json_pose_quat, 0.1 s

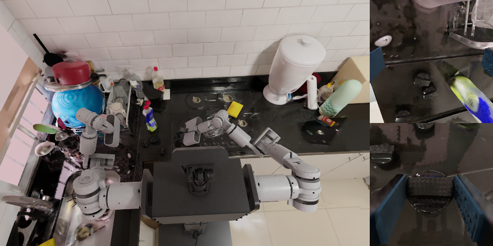R 419 85 78, 14 69 -71, 98 -21 -1, 42. L 407 414 154, 29 -1 -96, 96 -3 29, 94. Camera -170 41 1221, 52 -1 -86, -5 -100 -2
{"right": {"position": [0.419, 0.085, 0.078], "rotation": [0.242, -0.721, -0.581, -0.291], "gripper": 0.042}, "left": {"position": [0.407, 0.414, 0.154], "rotation": [0.106, 0.710, 0.688, 0.101], "gripper": 0.094}}

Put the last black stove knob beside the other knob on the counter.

{"right": {"position": [0.425, 0.148, 0.073], "rotation": [0.236, -0.732, -0.567, -0.294], "gripper": 0.028}, "left": {"position": [0.406, 0.415, 0.152]}}
